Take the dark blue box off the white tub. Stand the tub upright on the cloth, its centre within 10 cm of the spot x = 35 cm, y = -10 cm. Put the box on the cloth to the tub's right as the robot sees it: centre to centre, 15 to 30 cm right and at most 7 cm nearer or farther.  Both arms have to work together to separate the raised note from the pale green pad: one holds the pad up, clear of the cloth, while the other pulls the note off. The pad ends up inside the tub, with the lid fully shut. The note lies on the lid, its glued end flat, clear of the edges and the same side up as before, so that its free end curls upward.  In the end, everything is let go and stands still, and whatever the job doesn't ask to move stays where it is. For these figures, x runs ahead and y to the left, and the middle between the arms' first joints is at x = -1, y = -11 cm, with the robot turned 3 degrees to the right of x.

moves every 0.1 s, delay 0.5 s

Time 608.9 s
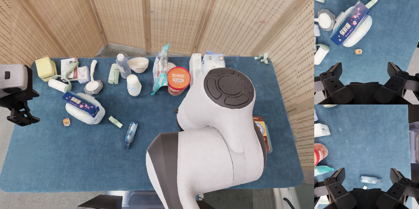C570 R518635284495600504481503402085e550542169 L397635302501600500527499404085e427540190

R459507515500505503500 L469506529500492500500
R457507516500505503500 L469506530500491499500
R452508517500505503500 L465506532500490499500
R460507514500504503500 L471505527500492499500
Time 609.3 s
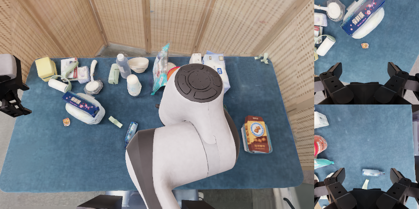C570 R506636287494600504478503403085e548541176 L387635308500600500535500406085e425540199

R460508515500504502500 L476506524499493499500
R459508517500505502500 L481506521499494499500
R455508518501505502500 L483505519499494499500
R462507515501504502500 L487504515499496498500
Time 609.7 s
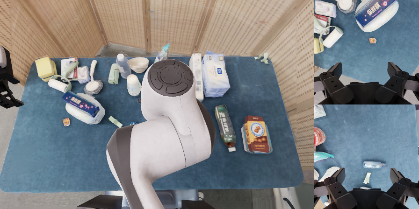C570 R495638291492600505474503403085e547540183 L378635315499600500541500409085e423541208

R461508516500504502500 L492503510499497498500
R459509517500505501500 L496503505499498498500
R454509519501505501500 L499503502
R461508516501504502500 L500502501
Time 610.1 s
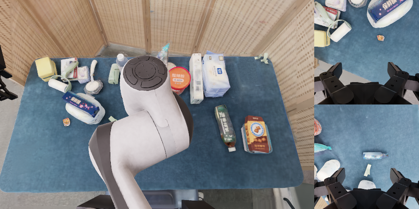C570 R485639293490599505471502404085e545540190 L371636321499600501546501411085e421542215

R459509516500504502500 L500502501
R458509517500505502500 L500502500
R454509519501505502500 L500502500
R461508516501504502500
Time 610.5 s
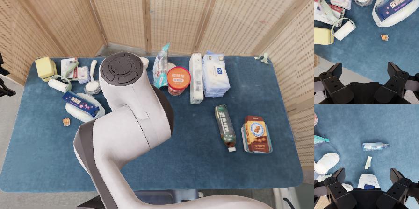C570 R472641297488599506467502406085e543541199 L367636324498600501549502413085e420543219

R459509517500504502500
R457510518500505503500
R453511520501506503500
R461511517501505502500
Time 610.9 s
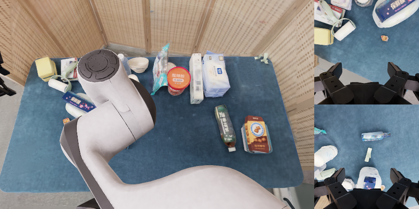C570 R461642301487599507464501407085e541543208 L367637324500600501550501413085e420544219

R460514518500504502500
R460516520500504502500
R456518523501504502500
R465516519501503501500
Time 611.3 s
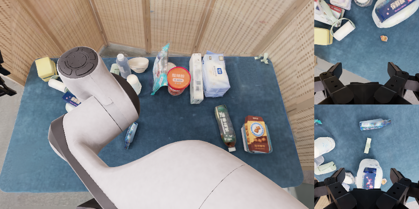C570 R452644304485599507461501408085e539546216 L367637324500600500550500413085e419544220

R465519519501503501500
R468519519501503501500
R470518520501503501500
R473517518501503501500
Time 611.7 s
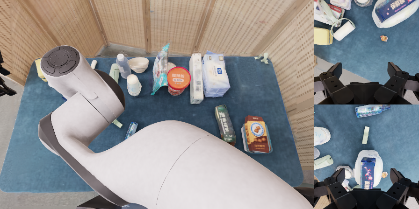C570 R440647307484598508458500409085e535551225 L367637324500600500550500413085e419544220

R477515516
R484511513
R487509511
R489507510
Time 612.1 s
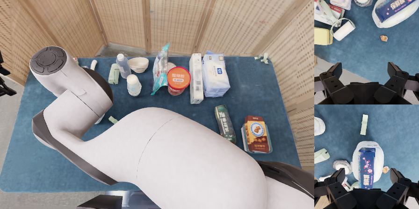C570 R429652311482598508456500410085e529557233 L367637324500600500550500413085e419544220

R490507509
R490507508501503499500
R491507508
R491508508
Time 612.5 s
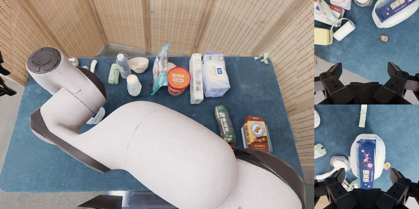C570 R423656314481598508455499411085e525562237 L367637324500600500550500413085e419544220

R492507507
R495506506
R498504505
R500503504
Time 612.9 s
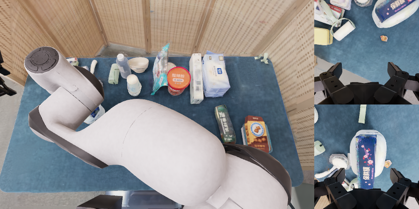C570 R420657315480598509455499411085e523565239 L367637324500600500550500413085e419544220

R501502503
R501502502
hold
hold
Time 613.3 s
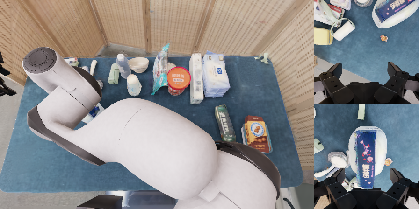C570 R418658316480598509454499411085e521567240 L367637324500600500550500413085e419544220

hold
hold
hold
R499510501
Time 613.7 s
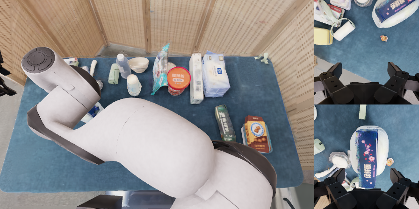C570 R418659317481598510453500412085e521568240 L367637324500600500550500413085e419544220

R497519502
R494528504
R491533506500499501500
R489530507
R489525507501499503500
R490519507502499503500
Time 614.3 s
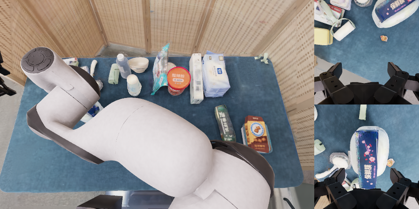C570 R418660318482598510453500412085e520569240 L367637324500600500550500413085e419544220

R491515506502499503500
R492509505502499503500
R493504504502500503500
R494501504502500503460
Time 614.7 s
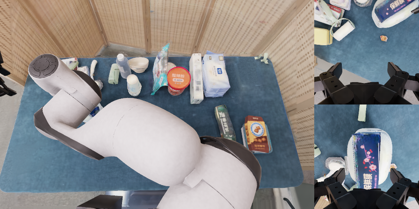C570 R418669318484598508453500412085e518572243 L368637324500600500550500413085e419544220

R495499504502500503460
R496499504502500503460
R496499504502500503460
R497500502501500502460
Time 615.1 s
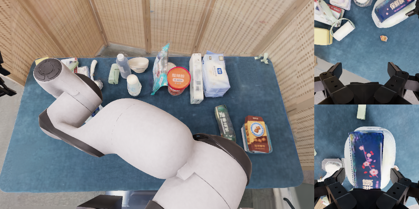C570 R416674318484598508454500411085e516576244 L368637324500600500550500413085e419544220

R498501500501500501460
R500502499500500501460
R500502499500499500460
R501502498500499500460
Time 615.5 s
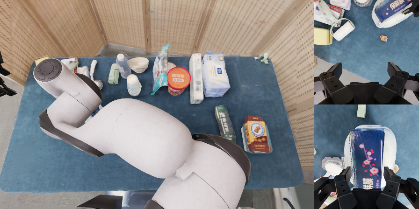C570 R416674319483598509453500411057e516576244 L368637324500600500550500413085e419544220

R501502498500500500460
R501502498
R501502498
R501502498
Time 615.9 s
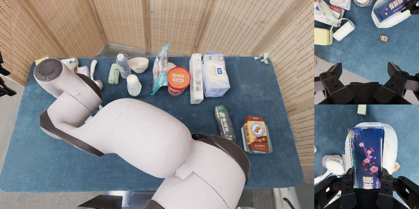C570 R415673320482598510453500412041e516576244 L368637324500600500550500413085e419544220

R501502498
R502489497
R504477496
R517470493
R530464489500501500490
R539462486
R548469482499502500490
R553477479498502500490
R556484476498502500490
R545487479
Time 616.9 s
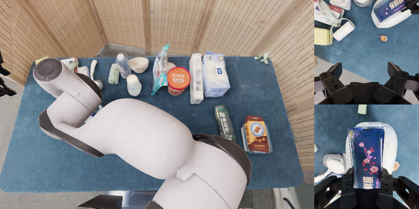C570 R415672320482598510453501412041e517574244 L368637324500600500550500413085e419544220

R544488479 L504502502498499499460
R544487478499500500490 L508504504496498497460
R548487477500501500490 L512507506494497495461
R539486480 L512507507494497496470
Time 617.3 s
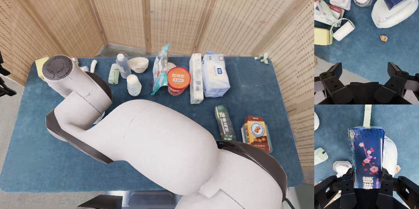C570 R427666318482598511450501414041e523566239 L368637324500600500550500413085e419544220

R541486480 L516509513492495494479
R542486480500500501490 L520511516490494493488
R547487479500501501490 L523513520488493491500
R539487482 L518512519489494493500
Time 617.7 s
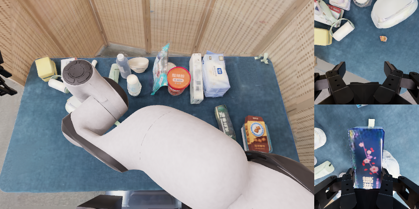C570 R439667315483598511447500415041e529559235 L368637324501600499550499413068e419544220

R540488482 L518513520489493493500
R541489481500500500490 L520514520488492492500
R544491480 L523514521487492491500
R536490483 L518511519489493493500
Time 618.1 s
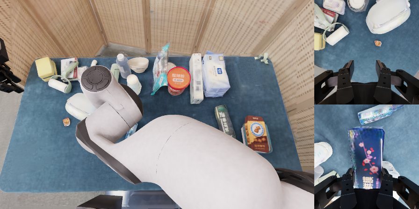C570 R451667311483598511445500416041e534553229 L373639324508600494552491415042e419545224

R537491483501500500490 L519512520488494492500
R538492483 L521513520487493492500
R542494482501500500490 L523514521486492491500
R535493485 L518513520489494493500
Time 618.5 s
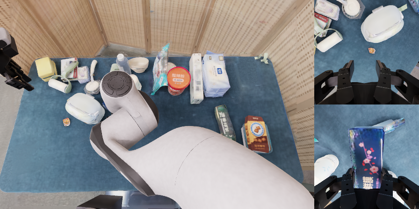C570 R463667308483598511443500418041e539549223 L380643328516598486555479419042e418549231

R536494485501500500490 L518514520489494492500
R538495485 L519514520488493492500
R542497485501500500490 L522514520486492490500
R535495488 L516512518488494493500
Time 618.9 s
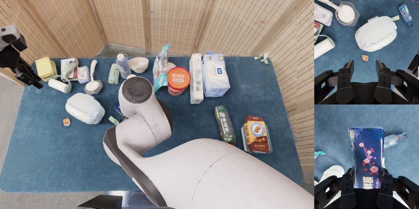C570 R474668305483598512441499419041e541546217 L386645331525594477556467424042e417553239

R536497488 L517513519488494492500
R536498488501500500490 L518514519488493492500
R540500487 L522514520487492490500
R532498489 L516513517489494493500
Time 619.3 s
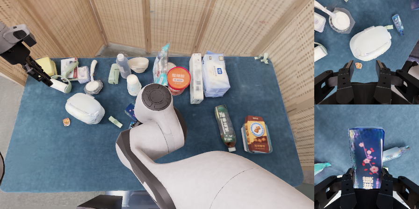C570 R486670302483598512439499421041e544544212 L393649334534589470557455431042e415560247

R534499489501499500490 L515514515488494492500
R535499489 L516514514487494492500
R539501489501500501490 L518514514486493490500
R531499491 L513513512489494492500
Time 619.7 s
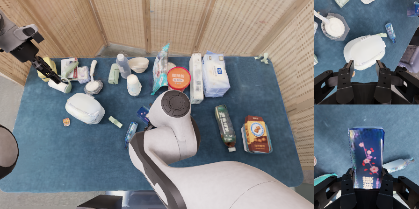C570 R496673299484598512438499422041e545542208 L398652337542584465556446438042e413566253

R532499491 L515520508489495493500
R533500490501499500490 L518526504489495493500
R538501489 L524530501489495493500
R530499492 L520525501490496494500
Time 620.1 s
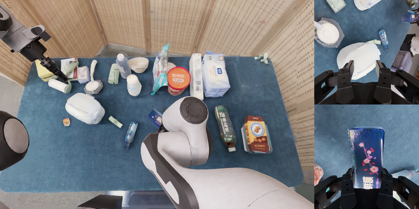C570 R509676296485598512436499423041e547541205 L405655340552575459554434448042e410575260

R531500492501499501490 L516521499491496495500
R532500492 L512517498492496495500
R537502491501499501490 L511515497493496496500
R529500493 L508512497494497496500
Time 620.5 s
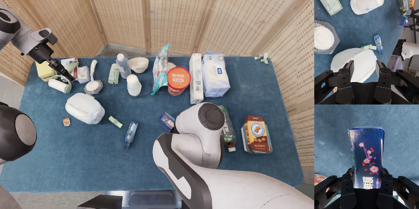C570 R520679293485598513434500425041e548541204 L410660342559567456551426456042e408583264

R530502493501499501490 L506508497494498497500
R530505493502500501490 L504505498495498498500
R534508493 L503502499496498499500
R524505495 L503501499496498499500
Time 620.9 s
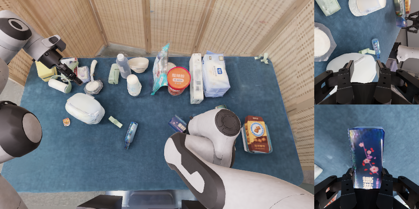C570 R532683291485598513433500426041e550541203 L415667341564562454548421462042e408587266

R518515498 L503501499496498499500
R511522501 L503501499496498499500
R508527503500497502490 L502502499497499499500
R503528505499497502490 L501502500
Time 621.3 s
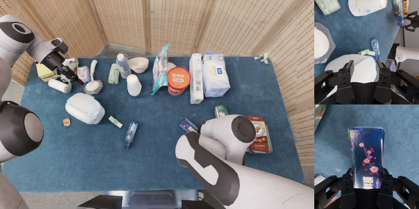C570 R543686288486598514431500428041e551541204 L416669340566559453547420464042e407589267

R497525508500497502490 L500502501
R493521513500497502490 L500501502
R490517514501497502490 L499500503
R488512515501497503490 L499499502
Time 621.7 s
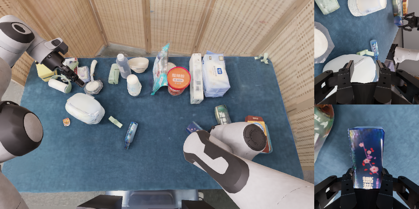C570 R551690285487598515430501429041e552542207 L416669340566558453547419466042e407589267

R488510515501497503490
R488508514501497503490
R489508514501497503490
R489508514501497503490
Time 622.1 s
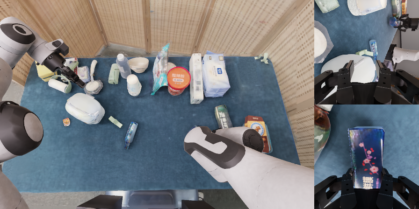C570 R554698283488598514430501429041e553544216 L417670340567557452547418467042e407590267

R489507514501497504490
R488504514502497504490
R488502514501497504490
R488502514501497504490
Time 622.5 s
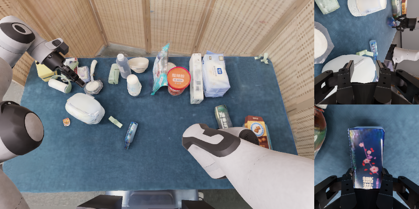C570 R554702283488598513430501429041e553546221 L416669340567557452547418467042e407590267

R488502514501497503490
R488502514501497503490
R489502512501498503490
R491502508500499503490
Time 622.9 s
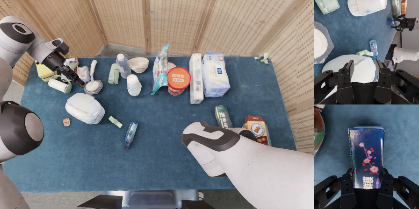C570 R554703283488598514430501429042e553547223 L416669340567557452547418467042e406590267

R493502504
R495502501
R496502499
R500500500500500500490 L500500500
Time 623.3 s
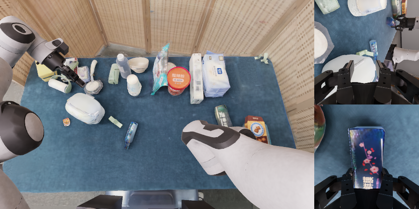C570 R553703285487598514431502428042e553548224 L416670340567557452547418467042e406590267

hold
hold
hold
hold
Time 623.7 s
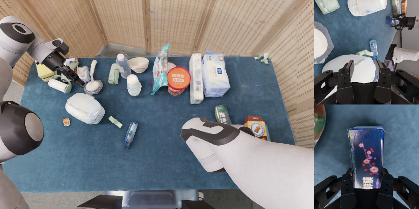C570 R552703287486598515431502427042e553548225 L416670340567557452547418467042e406590267

hold
R500500499500500500540 L502510499
R500500499500500500540 L504521499
R500500499500500500540 L506532498
R501499499500500500536 L508540498
R503497498500501499526 L511537496
R503496498501501499517 L513529492
R503496498501500499507 L515516488503501501500
R503496498 L515506485503501501500
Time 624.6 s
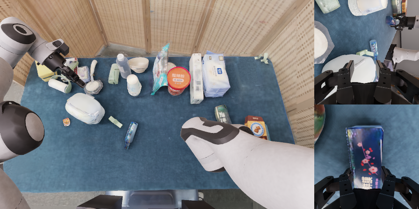C570 R551704287486598515432501427054e553548226 L417671340567557452546418468042e406591268

R503484498 L511496485504500501500
R502472498 L506489485504500501500
R501458497 L501485486504500501500
R497449494 L498484487504500501500
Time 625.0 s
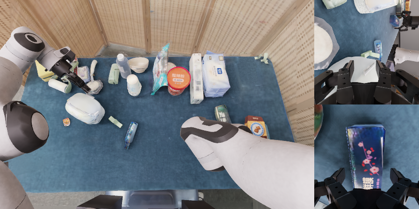C570 R551704287486598515432501427085e554549227 L419680338567555451546417469042e407594269

R495457491 L497490490504500502500
R495461489498496500500 L496490490503500502500
R496466488497489498500 L495490489503500502500
R498467491496483496500 L494486489503500502500
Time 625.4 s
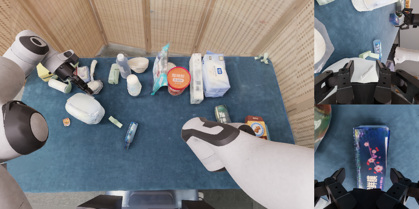C570 R553702289487598516432503426085e553547223 L422681335567555450545416469042e409590268

R500465493496480495500 L494482489503500501500
R503464494496478495500 L494480489506503501500
R504462496496477494500 L494479488508507500500
R505462498496476494500 L493475484513512498500
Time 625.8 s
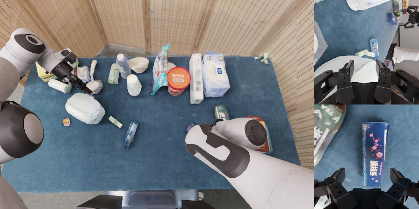C570 R553690290487598516435504424085e553542210 L422677334567555451545417469042e409586266

R506462499496475494500 L493472481516516497500
R506462500496474494500 L493471477518518496500
R507463500496474493500 L492470475520519496500
R507464500496475493500 L491472472521520496500
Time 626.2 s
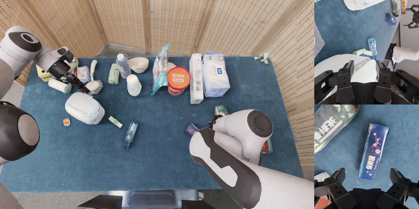C570 R552681289489599510453504412085e553540200 L421673333567556452545417467042e409582264

R507465500496475493500 L491474471521520496500
R506471499497479495500 L489477470522519496500
R505476499497483495500 L489480469522519495500
R504485498498489497500 L487483467522519495500
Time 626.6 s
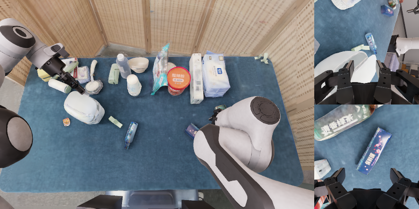C570 R553670289493600505477503403085e553539192 L418665330563561451536422450042e410576261

R503492497498493498500 L486485465522520495500
R502496497498496498500 L485488464522520496500
R502498496498498498500 L485490463522520496500
R502498497 L484493463522519496500
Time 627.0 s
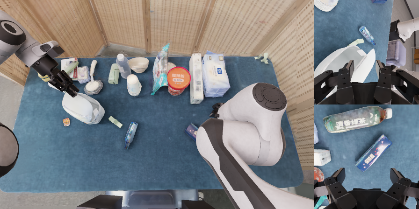C570 R554662290497600502499502400085e552539187 L415658326557566451523430432042e412568255

R502498497 L484496462522519496500
R501498498 L484499463522519497500
R501498499 L484501464521518497500
L485503465520518498500
